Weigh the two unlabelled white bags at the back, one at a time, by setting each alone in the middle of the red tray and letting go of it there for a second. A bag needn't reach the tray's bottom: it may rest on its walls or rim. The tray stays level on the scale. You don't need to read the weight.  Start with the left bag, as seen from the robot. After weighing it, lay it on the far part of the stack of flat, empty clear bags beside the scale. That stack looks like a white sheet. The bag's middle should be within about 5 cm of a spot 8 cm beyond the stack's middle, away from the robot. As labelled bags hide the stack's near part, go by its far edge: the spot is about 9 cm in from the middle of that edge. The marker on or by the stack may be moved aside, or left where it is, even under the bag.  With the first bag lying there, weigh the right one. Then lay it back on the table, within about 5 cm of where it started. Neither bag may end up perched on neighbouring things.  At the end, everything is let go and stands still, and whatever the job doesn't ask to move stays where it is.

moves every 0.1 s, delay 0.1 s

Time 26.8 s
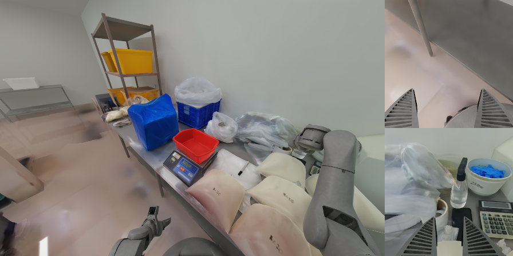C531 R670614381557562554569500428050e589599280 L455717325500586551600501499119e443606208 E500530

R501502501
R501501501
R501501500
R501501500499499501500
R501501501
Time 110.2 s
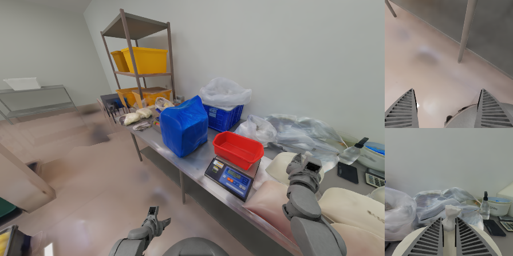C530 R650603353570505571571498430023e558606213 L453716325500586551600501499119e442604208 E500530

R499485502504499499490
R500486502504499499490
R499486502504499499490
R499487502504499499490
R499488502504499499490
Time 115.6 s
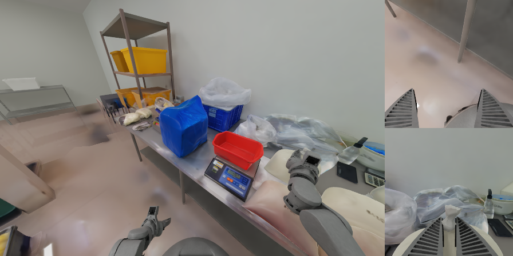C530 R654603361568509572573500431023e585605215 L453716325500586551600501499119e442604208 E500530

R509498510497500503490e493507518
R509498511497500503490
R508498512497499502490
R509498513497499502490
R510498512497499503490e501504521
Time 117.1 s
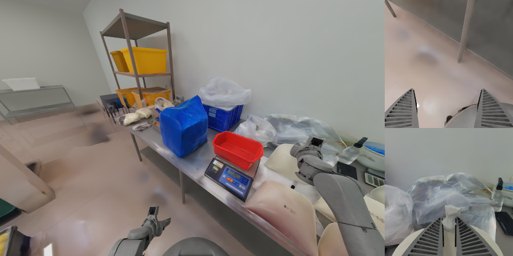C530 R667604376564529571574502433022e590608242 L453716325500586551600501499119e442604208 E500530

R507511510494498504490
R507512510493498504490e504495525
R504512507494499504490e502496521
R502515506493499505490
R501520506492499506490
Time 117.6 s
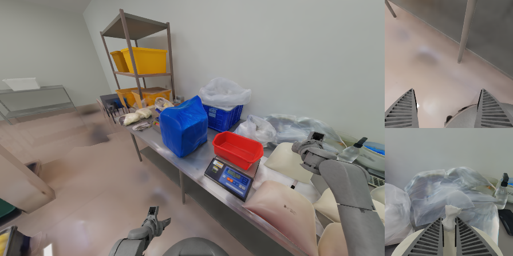C530 R671605381561537570575502434022e593605253 L453716325500586551600501499119e442604208 E500530

R500522505491499506490
R499525505490498507490
R498528505489498508490
R496529505489498507490
R492533502489497507490
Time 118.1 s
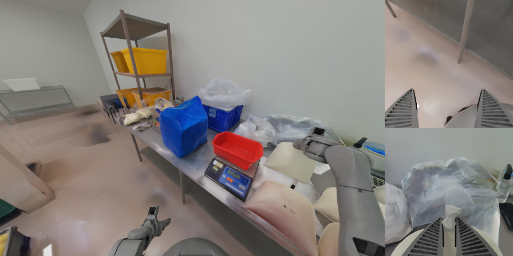C530 R675607385559548565574502432022e595601265 L453715325500586551600501499119e442604208 E500530

R489537499489497507490
R486541497488497508490
R485540496489496507490
R483544496488495507490e506495506
R481550495487495508490e507493507
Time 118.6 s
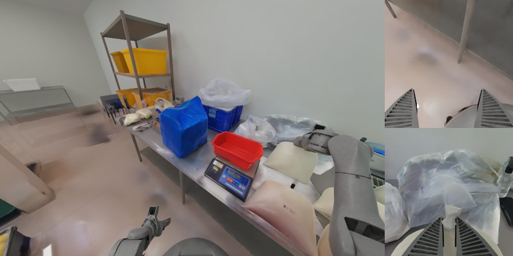C530 R678609388556555562573504431022e597596274 L453715326500586551600501499119e442604208 E500530

R481554494485495508490
R478553492487495507490
R475556490488495507490
R474560489487495507490
R472565489486494508490e501502498
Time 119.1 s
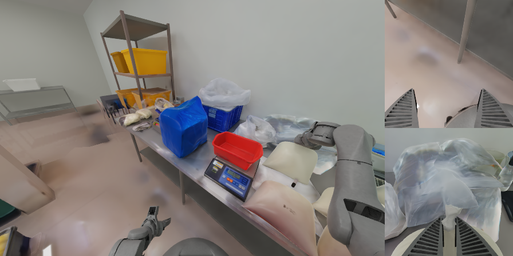C530 R680612390552564557572503431022e601590282 L453715326500586552600501499119e442604209 E500530

R471564486488494507490e501508490
R471567484488495507490
R471564481490495505490
R471562480490495506490
R477553482489496506490
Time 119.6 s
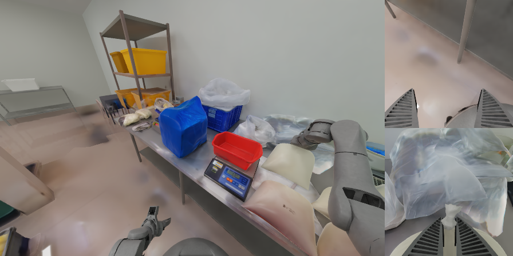C530 R676624389546572552573503432021e603585286 L453715326500586551600501499119e442604208 E500530

R485536493490496506490e507493504
R486524496493496504490e508495500
R488523495494497504490
R487524496493497504490
R487526497493497505490
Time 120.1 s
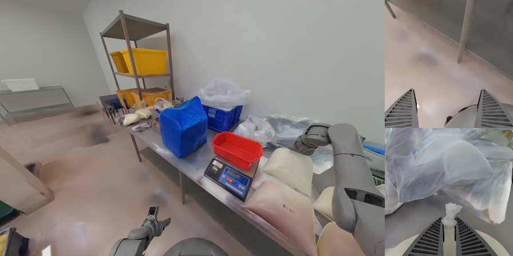C530 R676630389542578547573501432021e604584286 L453715326500586551600501499119e442604208 E500530

R486526496493496505490e507493503
R485525496493496505490e508494501
R485525495493496504490
R485524495494497504490
R484524496495497504490
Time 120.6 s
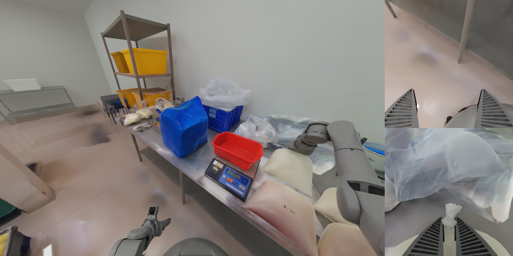C530 R676633389539581543573501432021e607580288 L453715326500586551600501499119e442604208 E500530

R483524496495496504490
R483524497495496504490e506498499
R483524497494496504490e506497498
R484524495495497504504
R485522495495497504490 B501500495
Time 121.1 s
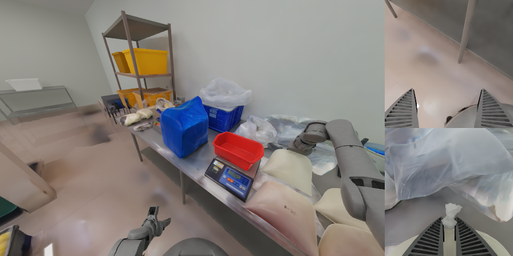C530 R676635390538583541573501432021e609577289 L453715326500586552600501499119e442604208 E500530

R484522495495497504493 B501500494
R484521496495496504490 B501500494
R483521496496496504490e504500497 B501500493
R483521495496496504490e505500496 B501500493
R485521494496497503490 B501500493
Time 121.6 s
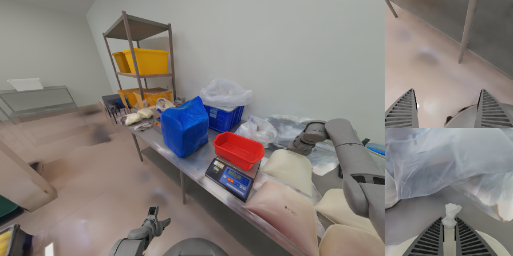C530 R676636390536584540574501432021e610575290 L453715326500586552600501499119e442604208 E500530

R486521494495497503490 B501500492
R485522495495497504490 B501500491
R485521495495497504490 B501500491
R484521495495497504490e504498499 B501500491
R484521495495497504490e505498498 B501500491
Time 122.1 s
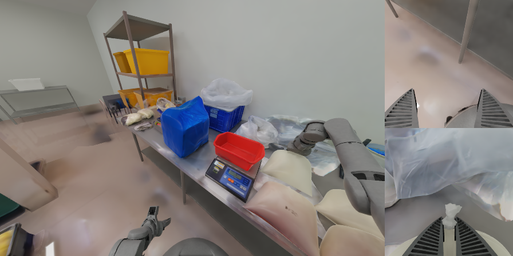C530 R676638391535585539574500433021e611574290 L453715326500586552600501499119e442604208 E500530

R487519493496498503490 B501500490
R488517493497497502490 B501500490
R487516494497497503490 B501500489
R488517493497498503490 B501500489
R488517493496498503490 B501500490
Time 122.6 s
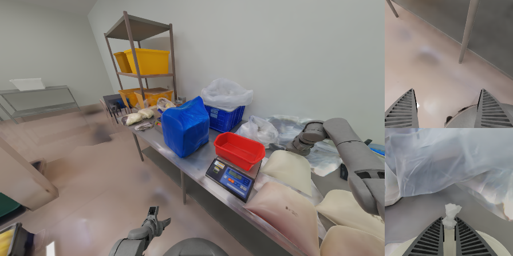C530 R675639390534586539574501433021e613573289 L453715326500586552600501499119e442604209 E500530

R487517493496498502490 B501500490
R487516494497497502490 B501500489
R487516494497497502490 B500500489
R488517493497498503490 B500500489
R488517493496498503490 B501500490
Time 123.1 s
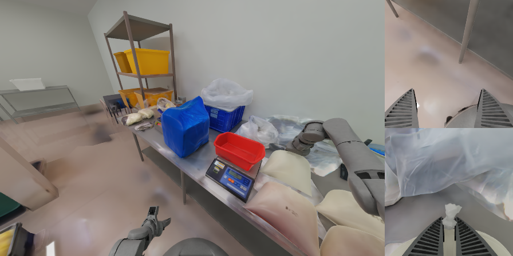C530 R675639391534586539574501433021e613573289 L453715326500586552600501499119e442604209 E500530

R488517493496498503490 B501500491
R489517492496498502490 B501500494
R490517491496498502490
R491517490496498502490
R492517490496498502490
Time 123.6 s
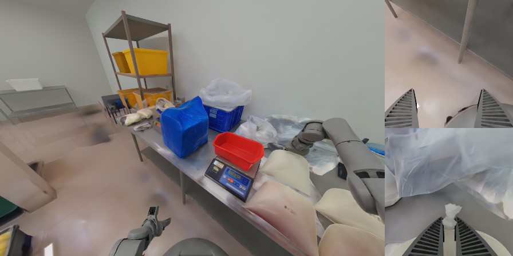C530 R674639391533586539574502433021e613573290 L453715326500586552600501499119e442604209 E500530

R500500500500500500490 B500500500
hold
R499497498
R497499497
R495501498
R494503498
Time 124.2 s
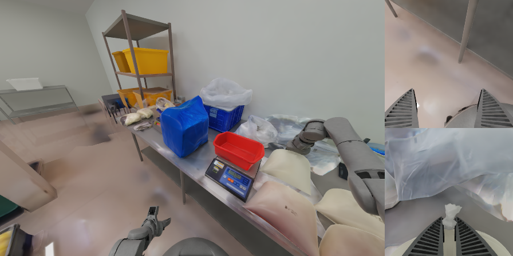C530 R675637391535585539573502432021e613573289 L453715325500586551600501499119e442604208 E500530

R495503497
R495503497
R493503495
R492504494
R492505494498498501490
R491506494498498501490
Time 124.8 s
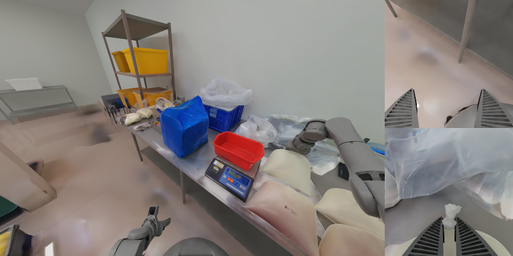C530 R674637390534585540574502432021e613573288 L453715325500586551600501499119e442604208 E500530

R491505493498498501490
R493505494e507500492
R494505495e508498492
R498504495
R498503495498500500490
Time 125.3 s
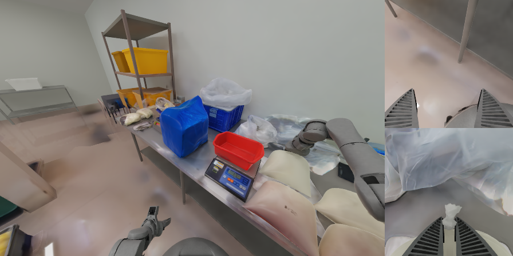C530 R672637389532586539575502434021e615574285 L453715325500586551600501499119e442604208 E500530

R497504495
R496504495e507497493
R495503495e509497491
R499502495
R501502495
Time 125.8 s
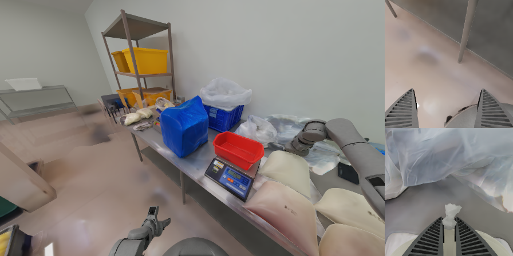C530 R670638388532587538575502434021e617574283 L453715325500586551600501499119e442604208 E500530

R500503495499499500490
R499503495
R498503495
R498503494e508495494
R498504494e509494493
